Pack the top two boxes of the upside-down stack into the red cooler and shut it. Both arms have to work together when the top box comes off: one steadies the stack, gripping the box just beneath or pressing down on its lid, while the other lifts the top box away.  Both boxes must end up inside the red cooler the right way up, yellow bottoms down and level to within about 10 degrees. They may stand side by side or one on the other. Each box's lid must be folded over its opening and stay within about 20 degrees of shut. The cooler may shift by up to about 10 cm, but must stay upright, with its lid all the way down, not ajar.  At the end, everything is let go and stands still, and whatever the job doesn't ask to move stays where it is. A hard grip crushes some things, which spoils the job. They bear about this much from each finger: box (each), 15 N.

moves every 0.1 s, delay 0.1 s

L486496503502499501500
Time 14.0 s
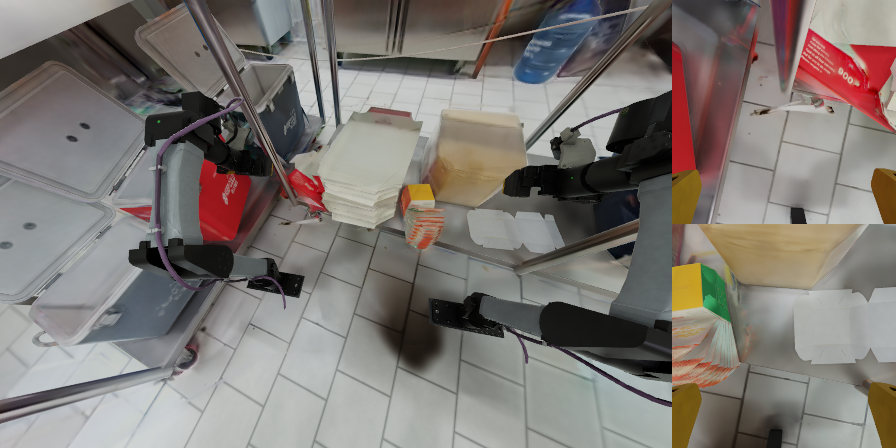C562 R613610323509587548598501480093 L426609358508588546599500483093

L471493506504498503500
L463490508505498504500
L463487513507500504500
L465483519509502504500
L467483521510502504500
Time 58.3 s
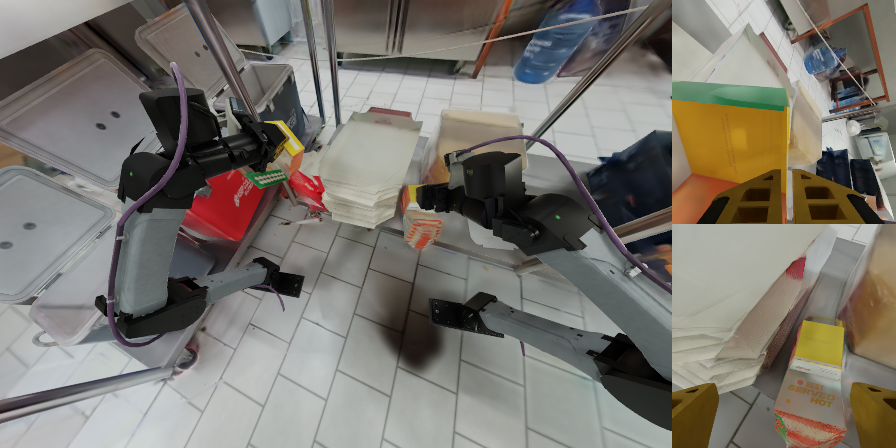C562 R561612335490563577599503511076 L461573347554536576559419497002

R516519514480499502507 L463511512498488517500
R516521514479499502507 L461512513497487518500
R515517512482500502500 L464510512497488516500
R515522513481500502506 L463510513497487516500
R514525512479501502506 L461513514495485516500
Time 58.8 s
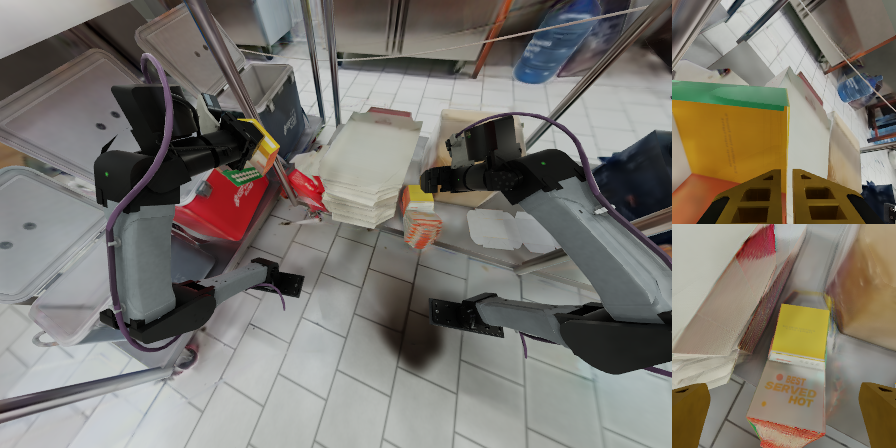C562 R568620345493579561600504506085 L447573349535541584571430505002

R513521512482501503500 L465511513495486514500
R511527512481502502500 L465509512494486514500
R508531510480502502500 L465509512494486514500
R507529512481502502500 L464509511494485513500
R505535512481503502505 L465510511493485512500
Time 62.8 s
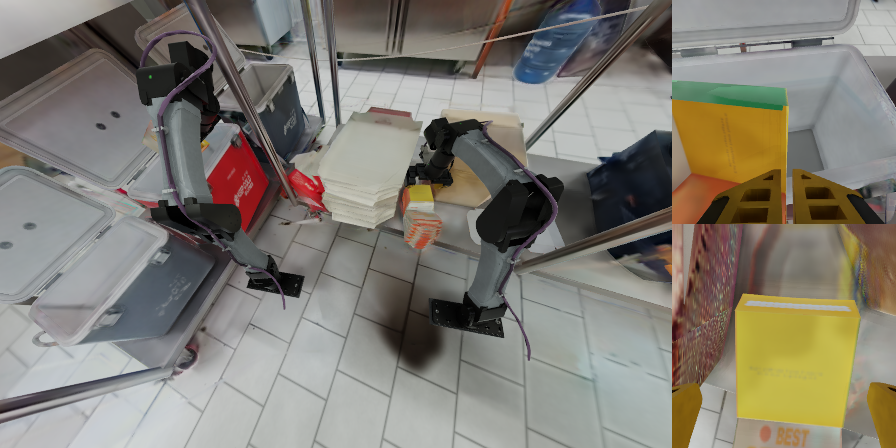C562 R570654365495599513600506493092 L387581369425555536541496591002

hold
hold
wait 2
L488509499498498495500
L475517497498496491500
L469523497497496487500
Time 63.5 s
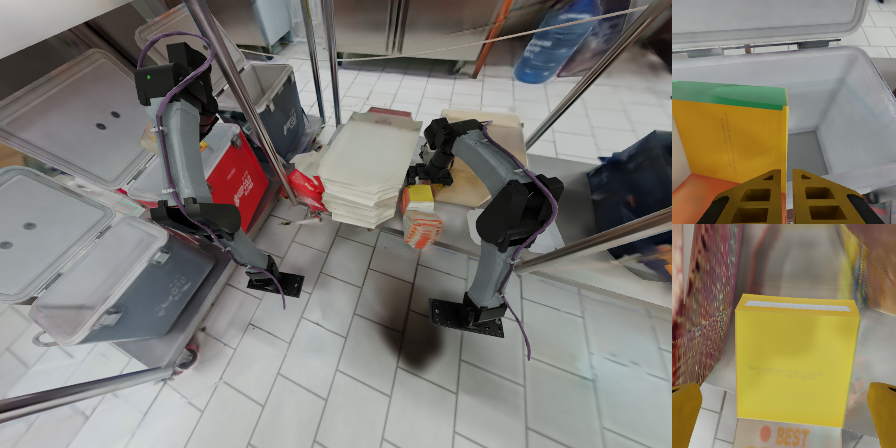C562 R570654365495599513600506493092 L382582367424556532536496593002

L472530502497499484500
L476534507497502482500
L480534511497503482500
L486534513498504482500
L493533514499506482500
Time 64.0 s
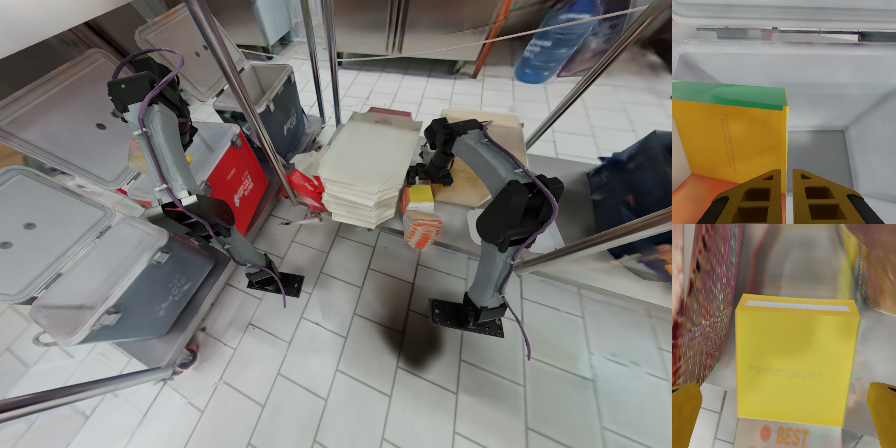C562 R570654365495599513600506493092 L368593363432570520525496597002

L496531512499506482500
L496531510499506482500
L498536510498506482500
L501538509497507482500
L504539509498507482500
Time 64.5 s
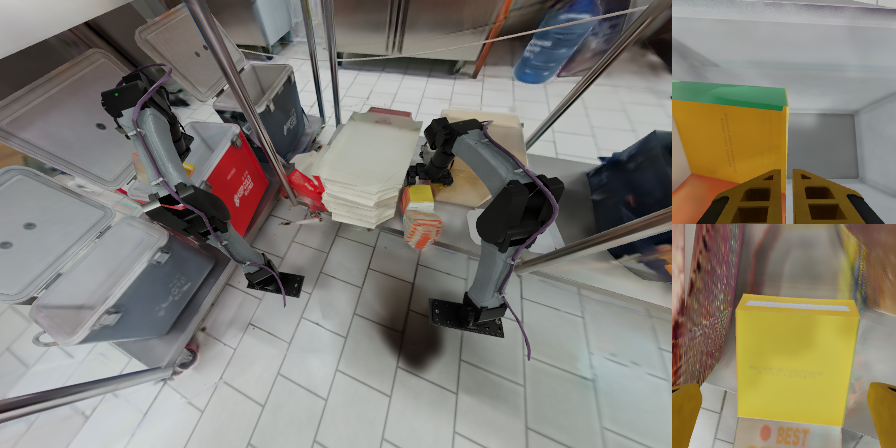C562 R570654365495599513600506493092 L363604362445582517523495597002

L503538510499507482500
L504543511500506480500
L504546512501506478500
L505544511501506479500
L508546509501505478500
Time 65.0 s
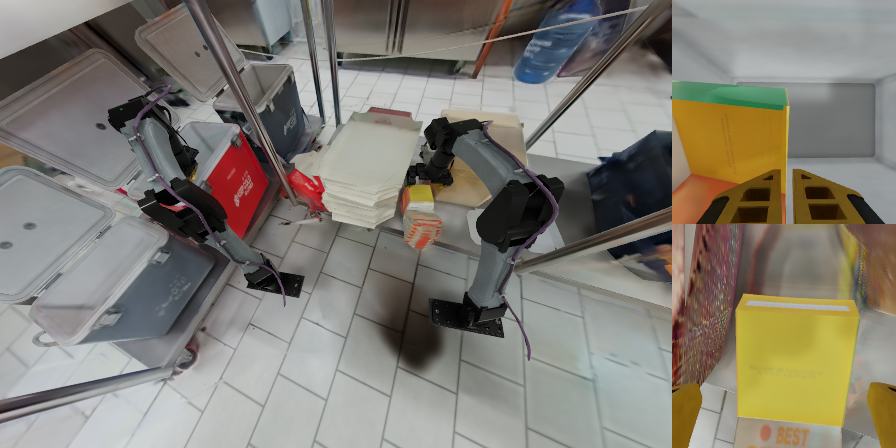C562 R570654365495599513600506493092 L362619361463592514523495597002

L511547506500504477500
L512543505500504479500
L513545505500503480500
L513546504500503482500
L514549504500502482500
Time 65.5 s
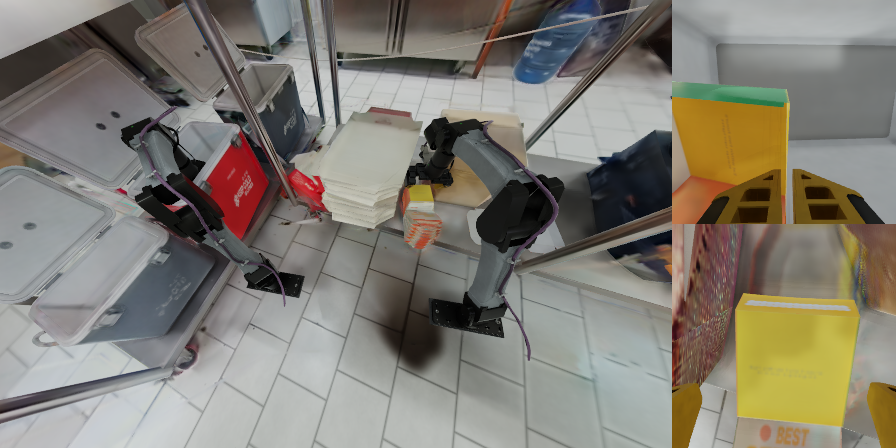C562 R570654365495599513600506493092 L364635361483598512524492597002

L511536505501502486500
L508537506502501488500
L506538505502501490500
L505539505502501491500
L503535506502501493500
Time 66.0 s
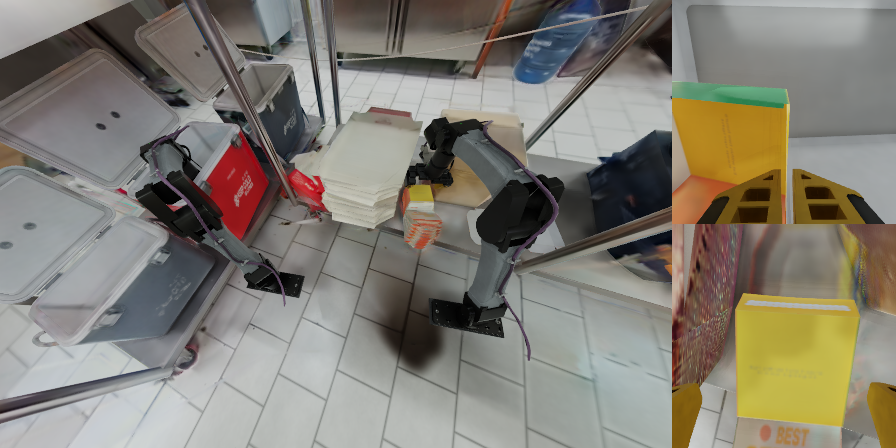C562 R570654365495599513600506493092 L366649360493599511524491597002

L501531506502501494500
L500528505502501495500
L500525505502501496500
L501521505502501496500
L502516504502501496500
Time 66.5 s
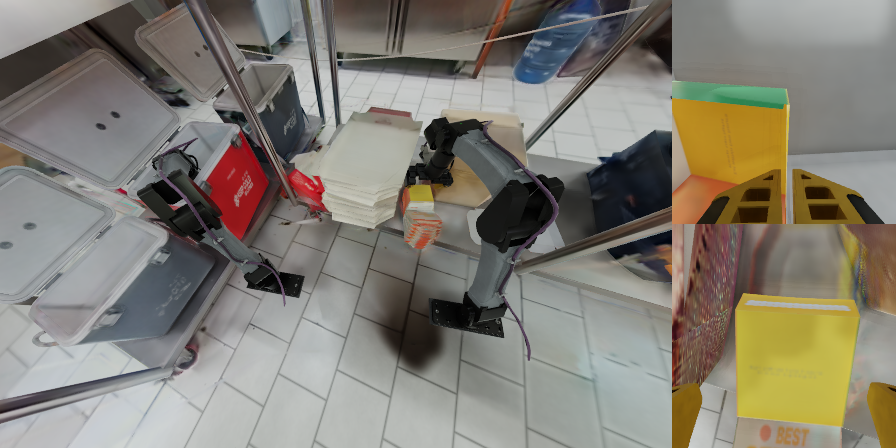C562 R570654365495599513600506493092 L365658361495599511523490597002

L502515504502501496500
L503515503501501496500
L504514503501501496500
L504515503501501496500
L504516502501501496500
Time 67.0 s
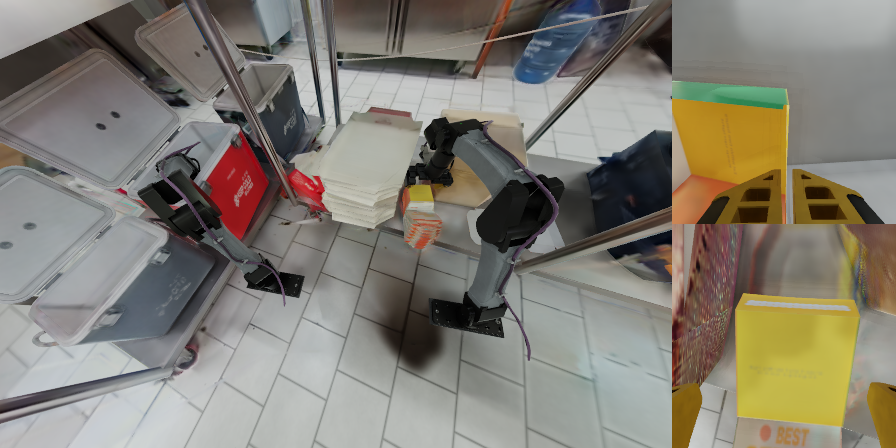C562 R570654365495599513600506493092 L365661361495599512523489597002

L504515502501501496500
L504512502500501496500
L504509502500501496500
L504508502500501496500
L504507502500501496500
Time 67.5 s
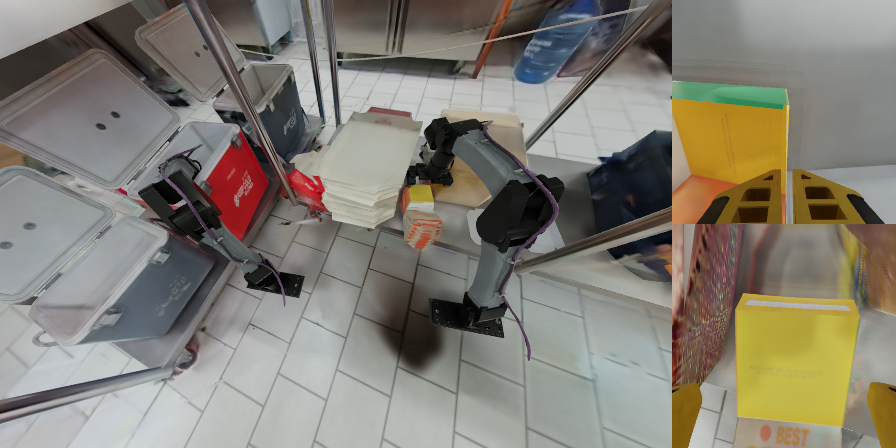C562 R570654365495599513600506493092 L365662361495599512523489597002

L504507502501501496500
L504506502501501496500
L504503502501501497500
L504502502501501497500
L504501501
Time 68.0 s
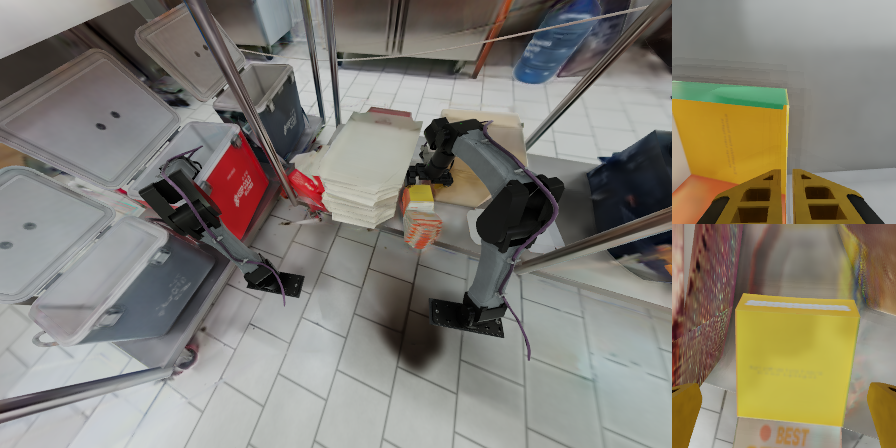C562 R570654365495599513600506493092 L365664361496599512522489597002

L503501501
L503500501
L502500500
hold
L501500500500501500512
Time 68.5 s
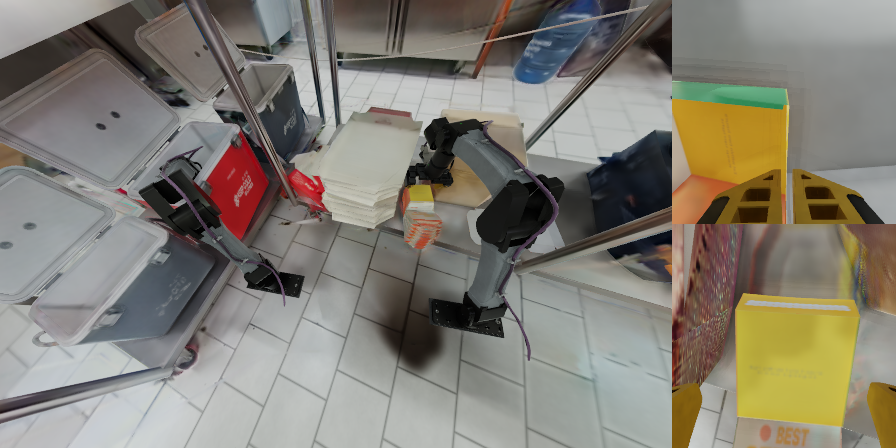C562 R570654365495599513600506493092 L365664362498599513523488597002

L501499500500501500512
L501499500500500500508
hold
hold
hold
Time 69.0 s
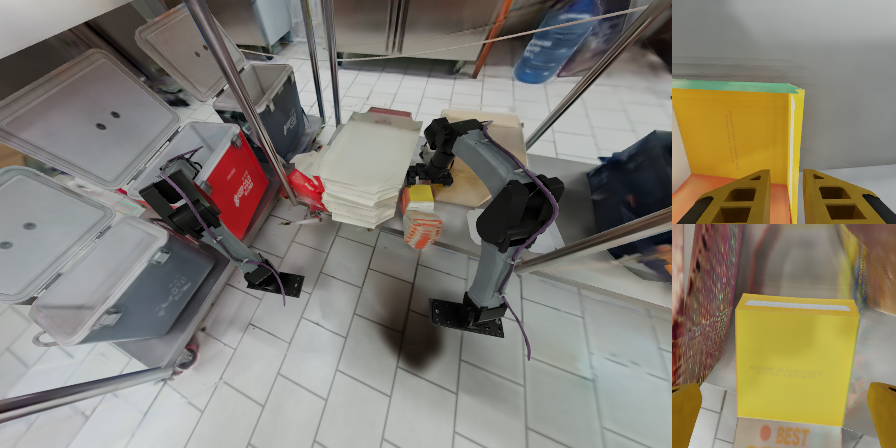C562 R570654365495599513600506493092 L365665362498599513523488597014

L500488500
L501478500
L501463502499500502500
L499450505498500504500
L500441505496499506500
L503440501492499507500
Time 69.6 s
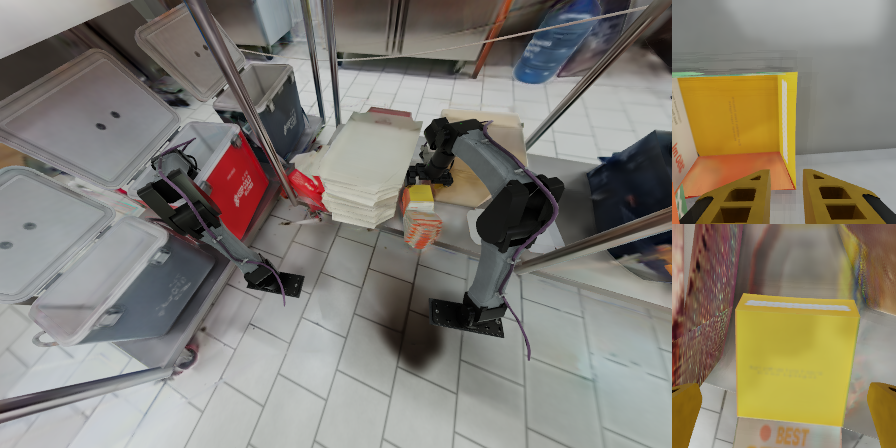C562 R570654365495599513600506493092 L365652364496599514524487596014

L504462495491498505500
L503484489491497503500
L501499486491497501500
L498499491494497502500
L496499494496497503500
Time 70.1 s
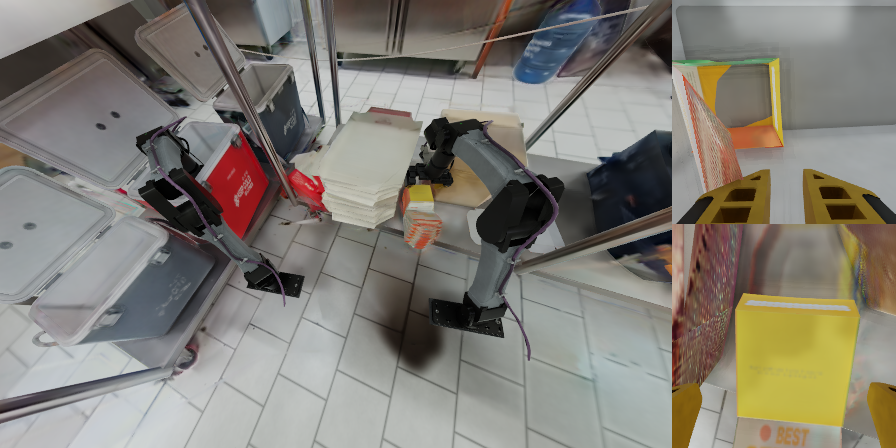C562 R570654365495599513600506493092 L367643364495599509525492597014

L495497496497498504500
L495497498498498504500
L497497500499499503500
L498497501
L499498502
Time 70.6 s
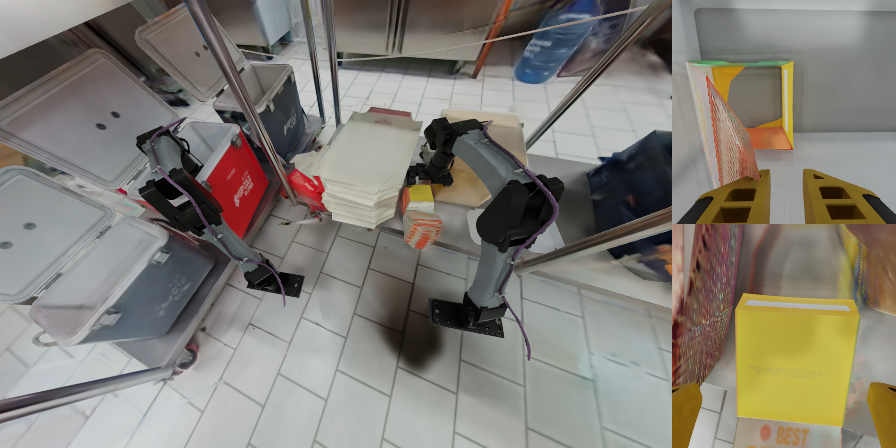C562 R570654365495599513600506493092 L366643362492599506523496597014

hold
hold
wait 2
R501506499500502500500 L495493490499500503495
R502512499500505500500 L490485479498500507495
R503516499500506500500 L491493466498500503495
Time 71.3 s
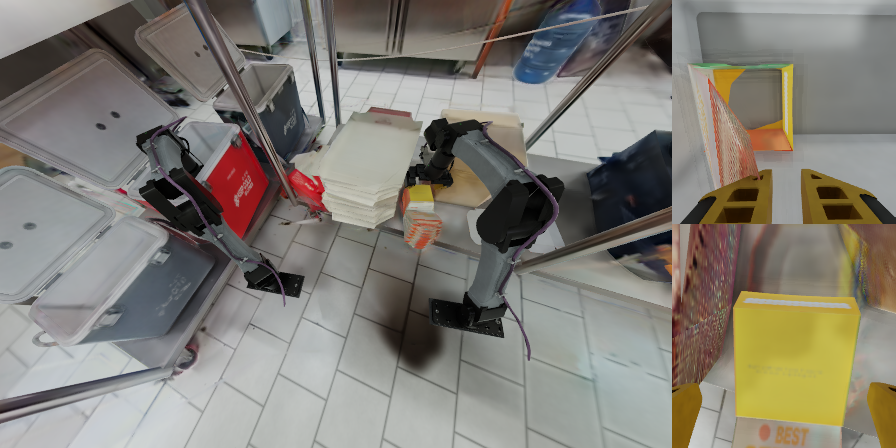C562 R570656363495599511600505493092 L365642362490599505523498597008

R503515503502507500500 L495502457498501498500
R503509505504507500500 L498503461499501497500
R502502506504505500500 L501513483501502496500
R502497507504504500500 L507523503503503496500
R502495507504503500500 L509529515504503496500
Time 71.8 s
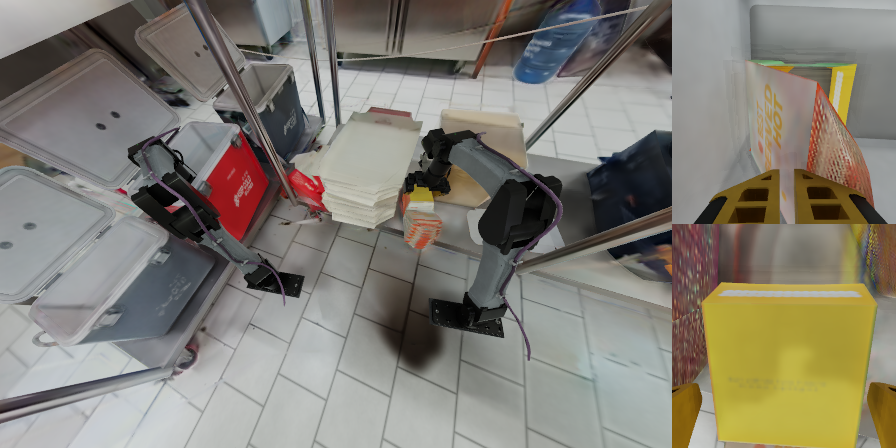C562 R571661362495599510599506489092 L363647350494600498520504598004

R503495506503503499500 L509532523505503496500
R502501504503503499500 L507530529505502497500
R502505503502503499500 L506530528504500497500
R502507502 L506525523504499497500
R502510502 L505521519504499497500
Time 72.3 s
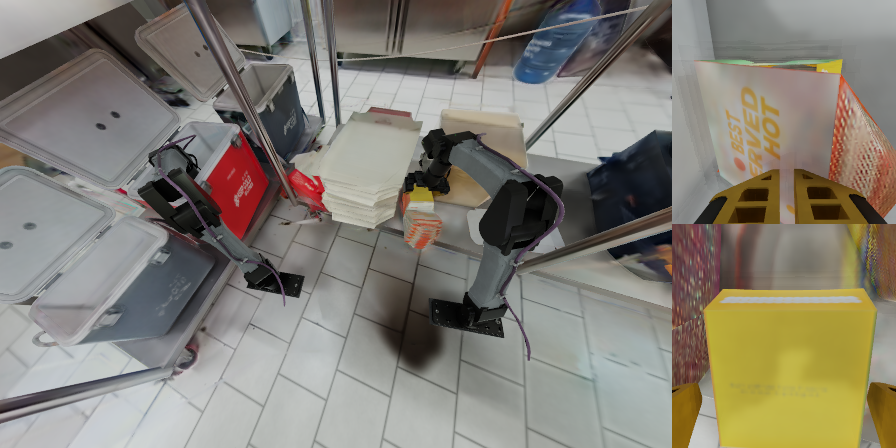C562 R571662362495599511599506487092 L365656357495600498524503597004

R501511502 L505518515504499497500
R501510502 L505517513504499497500
R501505503 L505516511504499497500
R501501504 L506516508503499497500
R502499504 L506516506503499496500
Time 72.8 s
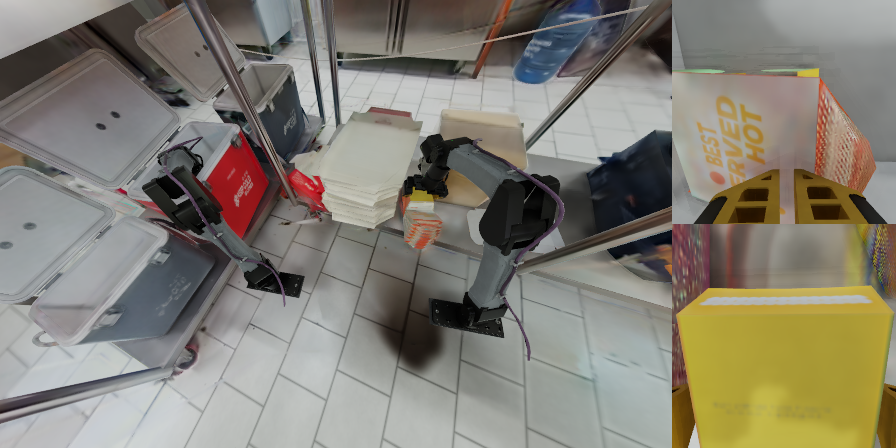C562 R571666362495599511599506487092 L365660361494600500523502597004

R502499503502501499495 L506517506502500496500
R502499502502501499495 L506517506502500496500
R501499502502501499495 L506516506502500496500
R501499502501501499495 L506513504503500496500
R501499502501500499495 L506511503503500496500
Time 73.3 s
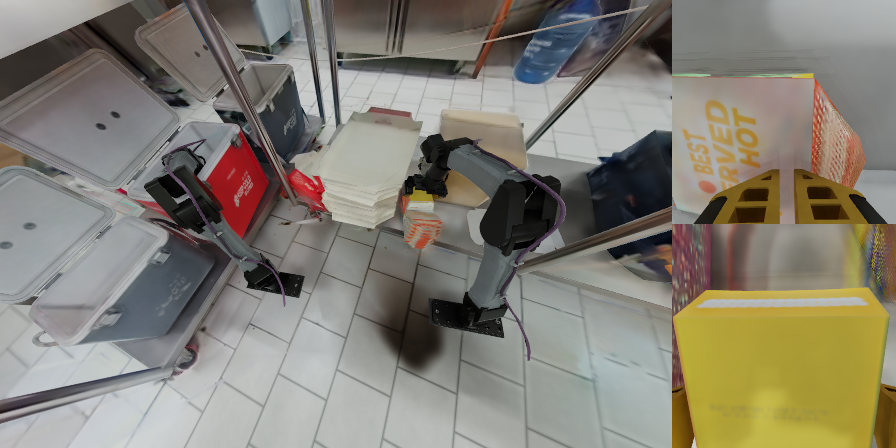C562 R571666362496599513599506486089 L365663362495600499523502597004

R501499501500500499495 L506509503503500496500
R500500501500500500508 L506508503502500496500
R500500501 L506508502502500496500
L506508502502500497500
L505507502502500497500
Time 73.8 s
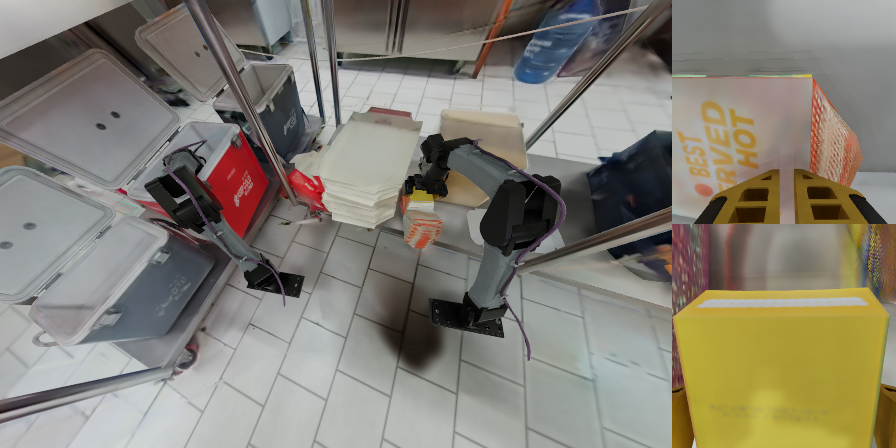C562 R571666362496599513599505486088 L366664362496600500523501597004

L503504502
L501500502
hold
hold
hold
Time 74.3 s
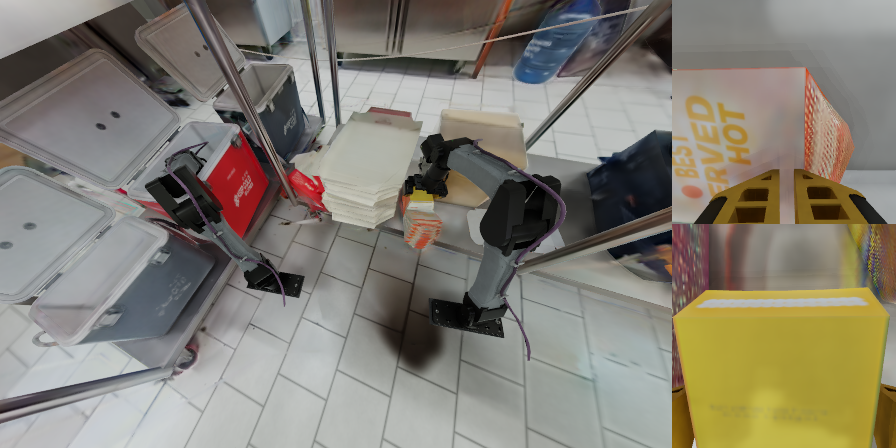C562 R571666362496599513599505486088 L367665363498600502523499597003

hold
R501493501
R502486502
R504473503502500500500
R506465500502500499500
R509460497502500499500
